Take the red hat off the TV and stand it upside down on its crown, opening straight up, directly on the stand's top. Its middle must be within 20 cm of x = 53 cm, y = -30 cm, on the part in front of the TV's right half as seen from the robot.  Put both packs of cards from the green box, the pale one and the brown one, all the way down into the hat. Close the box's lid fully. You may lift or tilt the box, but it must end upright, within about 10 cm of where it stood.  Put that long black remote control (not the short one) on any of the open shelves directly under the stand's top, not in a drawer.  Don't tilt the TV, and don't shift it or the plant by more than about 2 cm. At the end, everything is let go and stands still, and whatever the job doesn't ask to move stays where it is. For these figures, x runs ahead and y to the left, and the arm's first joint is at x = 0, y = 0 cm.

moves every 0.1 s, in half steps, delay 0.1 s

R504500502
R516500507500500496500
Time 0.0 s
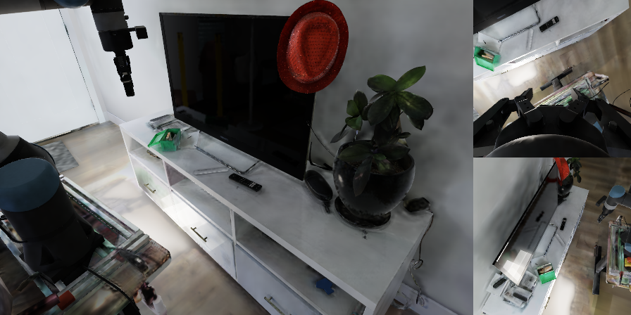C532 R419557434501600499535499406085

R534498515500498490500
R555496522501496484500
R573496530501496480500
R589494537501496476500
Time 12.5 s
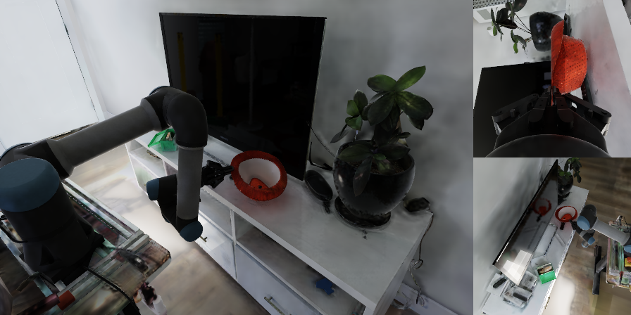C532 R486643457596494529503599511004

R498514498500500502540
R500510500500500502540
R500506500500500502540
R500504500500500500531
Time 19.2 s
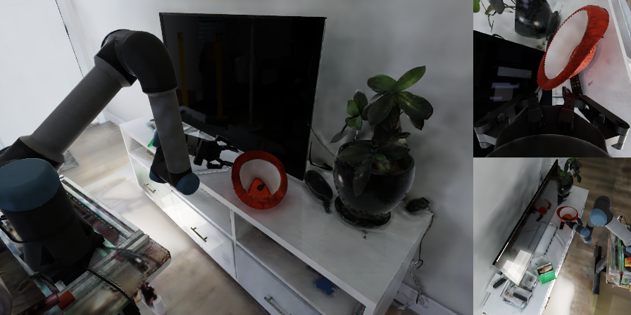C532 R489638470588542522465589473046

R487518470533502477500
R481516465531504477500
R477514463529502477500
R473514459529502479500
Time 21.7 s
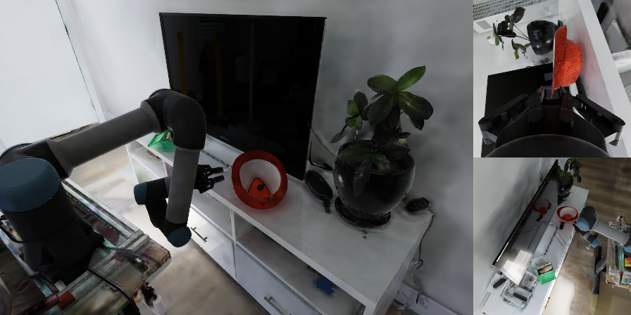C532 R478643452596497529497598520036

R534506507506500500500
R530504507
R528502505
R526500507500500500492
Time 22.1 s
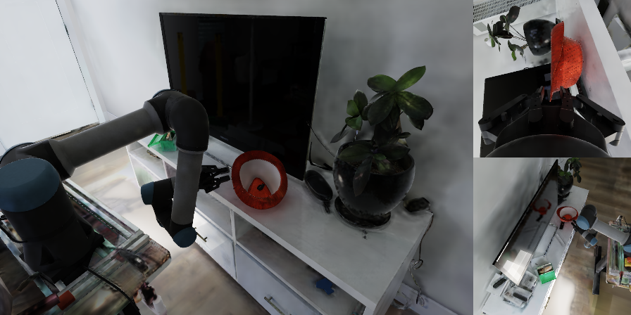C532 R483644453596497528497597522036

R526498507502500500492
R526496509502500500488
R526494507
R520494505
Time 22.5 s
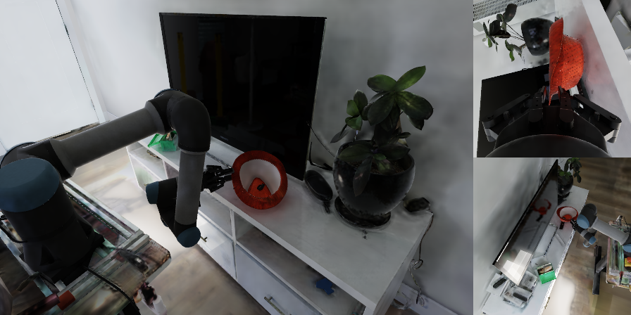C532 R487645454596497529496597523024

R510494502500500500476
R504494502500500500476
R502494502500500498477
R502496502500500498491
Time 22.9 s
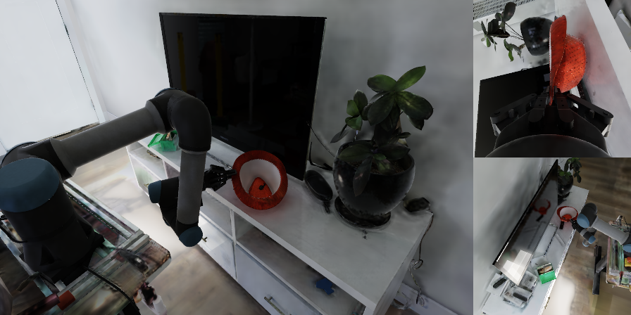C532 R488644454596497528496597523007

R502498500500500500493
R500500500500500502493
R500500500500500500493
hold
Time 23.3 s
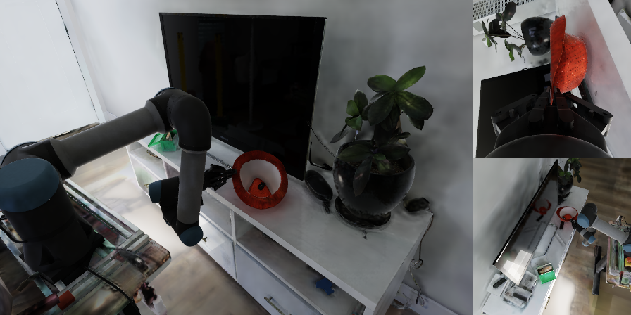C532 R489644454596497528497597523006

hold
hold
hold
R500492500
R500484500
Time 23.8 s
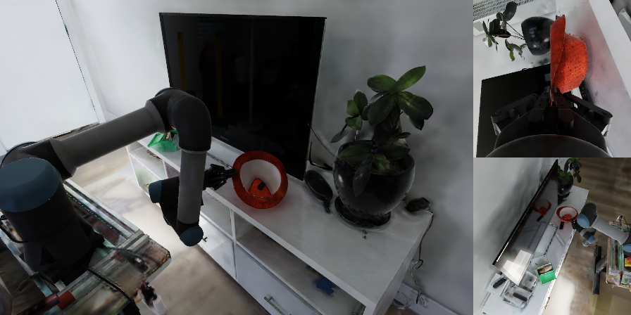C532 R489643454596496528497597523006

R500476500
R500474498498500500495
R504470496492502496500
R508466492488502494500
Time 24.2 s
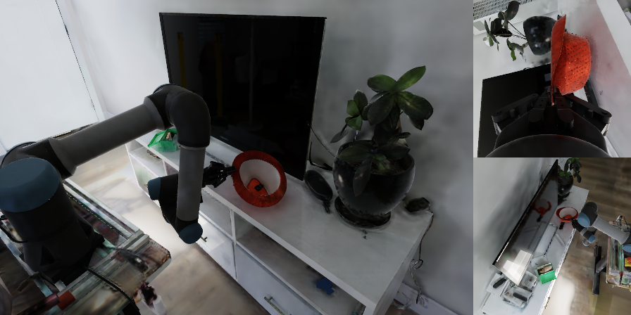C532 R489639454596497528497598521004

R510464490486504492496
R506474492490502494496
R504484496
R502494498
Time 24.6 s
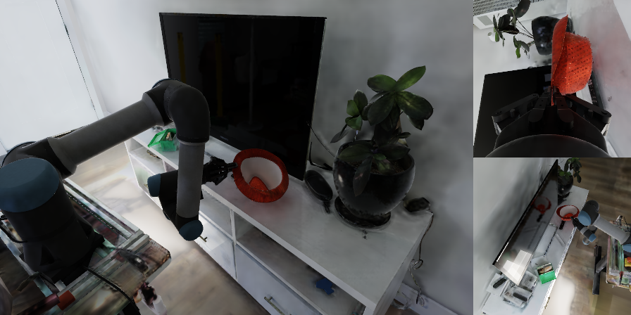C532 R490635453596495527501599514004

R500494498
R500496498
R500496500
hold
hold
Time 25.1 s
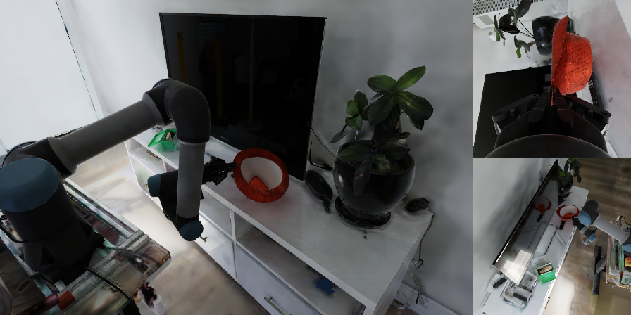C532 R490635453596495527501599514004

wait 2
R533504477498508500496
R590518431494520498496
R615524408490524498496
R576520434492516500496
R525510479
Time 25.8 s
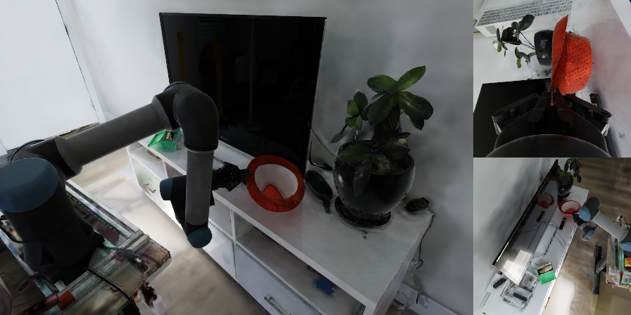C532 R505638441598494517504599510004

R500506500
hold
hold
R498512500
R498522500
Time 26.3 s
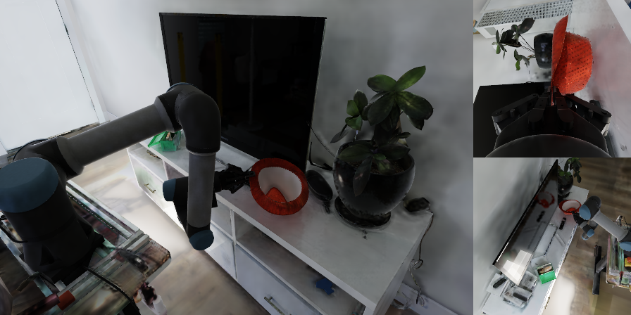C532 R505638441599495516503599509004

R500528500
R500528500
R500524500
R498522500
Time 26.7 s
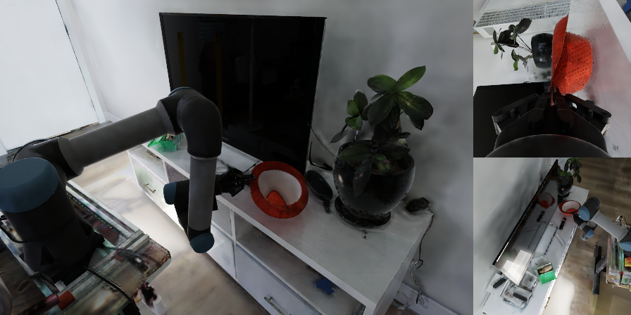C532 R505642441599495516503599509004

R498514500500500500540
R498510500500500500540
R498506498500500500540
R500506500500500500530
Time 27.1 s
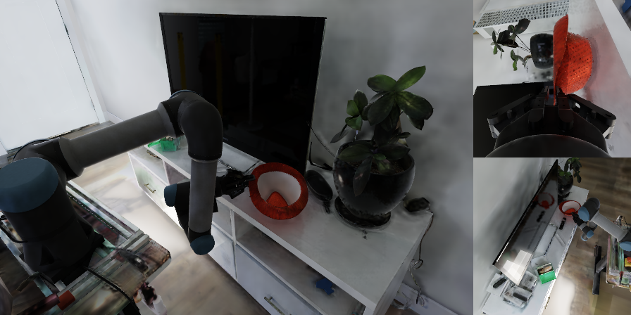C532 R505644441599495516504599510027

R498506500500500500519
R500506500500500502508
R498504498
hold
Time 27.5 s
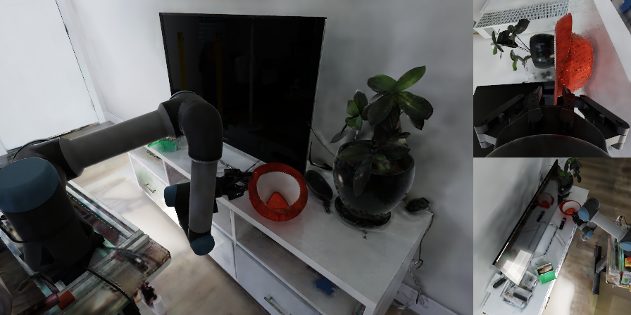C532 R505644441599495516503599510046

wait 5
R488498498
R476496497
R468496495
R466496495
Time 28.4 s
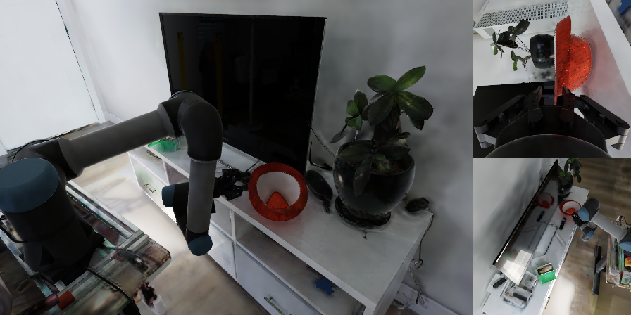C532 R502644440599495516503599510046

R468498495
R474496499494498504500
R480494501490498510500
R488488506479498519500
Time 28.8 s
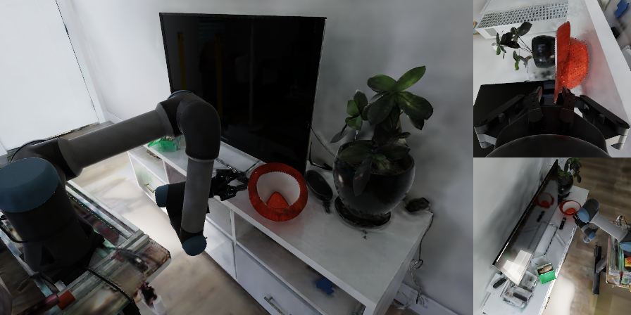C532 R497643440599498517501600507046

R492482510475498525500
R496478514469498529500
R496476514469496531500
R498476514467496531500
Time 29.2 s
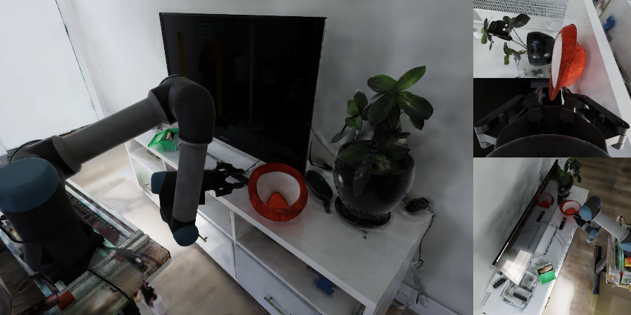C532 R496641441597518517484598490046

R498476512467496531500
R496476514467498529500
R496474512469498529500
R496474514469498529500
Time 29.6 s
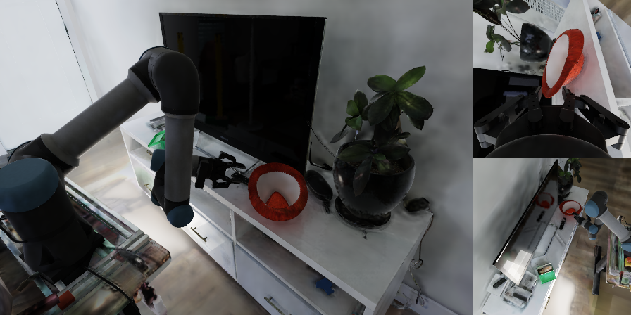C532 R496637443591540512465589470046

R496474512469496531500
R494474512467496531500
R494474512467496531500
R496474512467498531500
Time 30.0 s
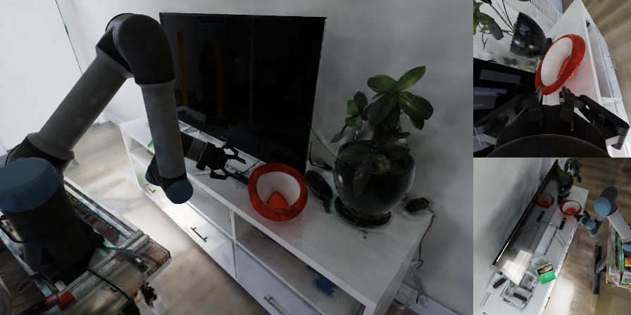C532 R495633445581559504450572452046

R496474512469498531500
R498472512469498529500
R496472514469496529500
R498472514471496527500
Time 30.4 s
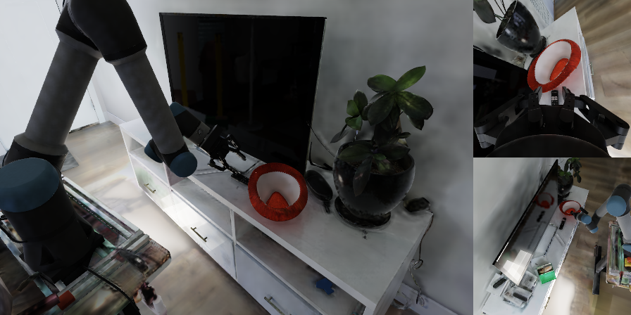C532 R494630447568573492438550439046

R498474512473496525500
R500482508483498515500
R500488506494498506500
R502494504
